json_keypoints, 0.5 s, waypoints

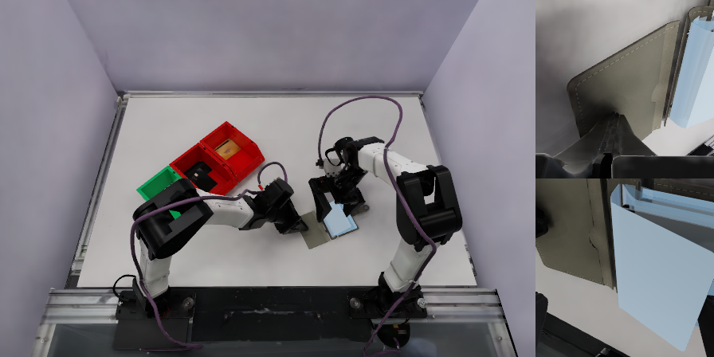R 243 -178 49, -15 32 -93, 32 -88 -35, 86. L 222 -98 13, 25 -62 -74, 28 -68 67, 0. Camera -166 12 948, 51 0 -86, 0 -100 0
{"right": {"points": [260.1, -216.7, 161.6, 225.7, -131.4, 68.1, 259.6, -224.2, 30.7]}, "left": {"points": [191.8, -23.0, 101.6, 225.1, -104.5, 19.4, 219.4, -90.8, 5.9]}}

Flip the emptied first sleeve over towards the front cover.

{"right": {"points": [262.2, -217.7, 184.4, 219.7, -115.0, 114.9, 251.7, -196.4, 55.5]}, "left": {"points": [189.4, -22.0, 96.7, 221.3, -101.8, 12.3, 215.4, -87.4, -1.0]}}
